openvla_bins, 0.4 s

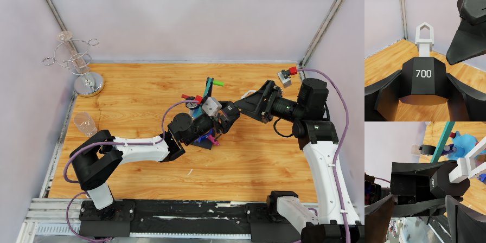R 186 -46 755, -76 -37 53, 48 24 85, 70. L 165 -40 817, 82 -57 9, 54 71 -46, 52. Camera 962, -2 -50 -86

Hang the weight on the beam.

128 128 128 128 128 128 192 123 119 110 139 142 117 30
